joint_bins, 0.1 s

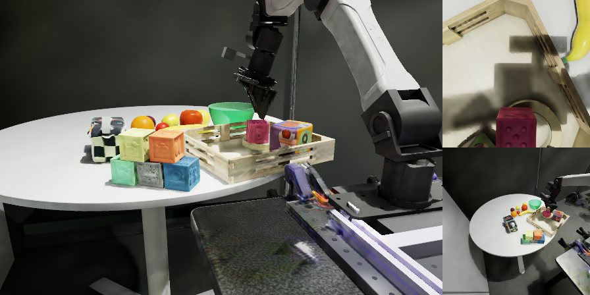R joints 3 135 119 -69 -19 -75, 467 43 103, 7 33 -94, 98 -19 0, 74. Camera -369 356 278, 93 -23 -29, -24 -97 0

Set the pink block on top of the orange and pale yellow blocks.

128 129 126 131 128 128 254
